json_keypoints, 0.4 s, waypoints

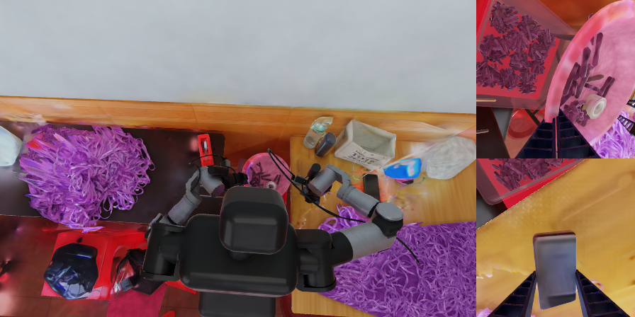R 278 -339 29, 0 0 -100, 89 -46 0, 46. L 308 -20 70, 24 -53 -81, 34 -74 58, 4. Camera -1 8 1333, 32 1 -95, 6 -100 1
{"right": {"points": [277.9, -338.8, 148.7, 249.0, -323.6, 28.7, 307.2, -353.8, 28.7]}, "left": {"points": [278.7, 43.9, 167.4, 312.1, -28.5, 76.9, 303.9, -10.6, 62.8]}}

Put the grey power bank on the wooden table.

{"right": {"points": [277.0, -339.7, 117.5, 238.8, -319.7, -2.5, 315.3, -359.6, -2.5]}, "left": {"points": [278.8, 43.8, 167.5, 311.4, -27.0, 75.7, 304.7, -12.2, 64.1]}}
